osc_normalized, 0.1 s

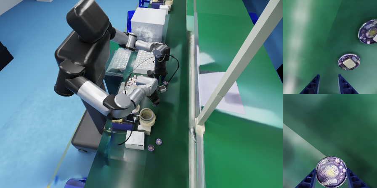R 416 -5 90, 26 21 -94, 64 -77 1, 43. L 422 229 69, 7 -20 -98, 94 33 0, 27. Camera 429 -646 1048, -11 59 -80, 98 19 0

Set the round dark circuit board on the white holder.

[-0.053, 0.008, 0.044, -0.007, 0.002, 0.047, 0.38, -0.014, 0.004, -0.001, -0.002, -0.006, -0.041, 0.47]
